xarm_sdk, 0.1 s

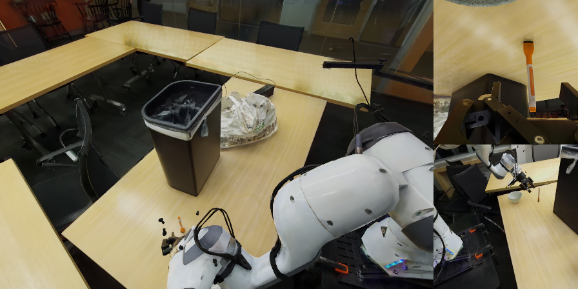R 689 160 107, 36 -62 -70, 86 52 -2, 71. Camera 490 424 838, 20 -68 -70, -96 -27 -1
arm.set_servo_cartesian([688.8, 160.2, 106.8, -178.6, 45.6, 122.1])
arm.set_gripper_position(716)

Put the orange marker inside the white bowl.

arm.set_servo_cartesian([709.3, 146.2, 88.2, -179.8, 44.7, 121.7])
arm.set_gripper_position(718)
